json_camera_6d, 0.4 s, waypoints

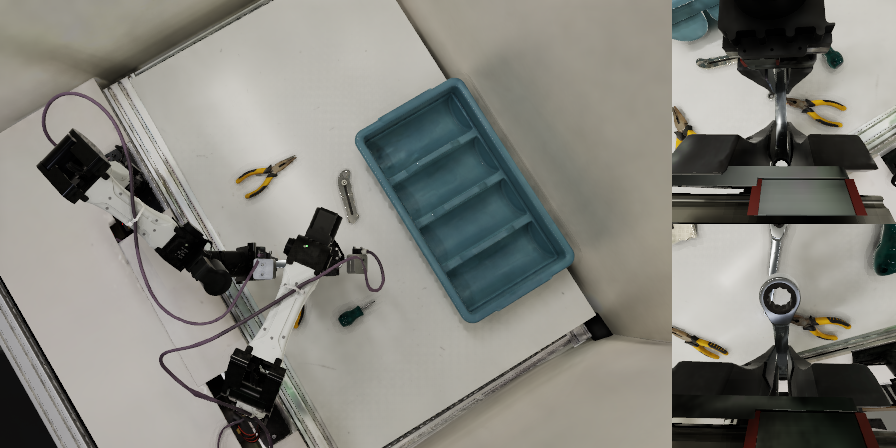R -76 90 1247, 5 14 99, 4 99 -14, 19. L -144 93 1245, 86 3 51, 2 99 -11, 19. Camera 1340, 0 -12 -99
{"right": {"position": [-0.076, 0.090, 1.247], "rotation": [0.998, -0.049, -0.041, 0.043, 0.989, -0.140], "gripper": 0.019}, "left": {"position": [-0.144, 0.093, 1.245], "rotation": [0.512, -0.104, -0.853, 0.024, 0.994, -0.106], "gripper": 0.019}}

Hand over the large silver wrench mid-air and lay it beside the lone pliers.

{"right": {"position": [-0.076, 0.088, 1.248], "rotation": [0.998, -0.038, -0.042, 0.032, 0.990, -0.136], "gripper": 0.050}, "left": {"position": [-0.145, 0.094, 1.245], "rotation": [0.513, -0.103, -0.852, 0.022, 0.994, -0.107], "gripper": 0.000}}
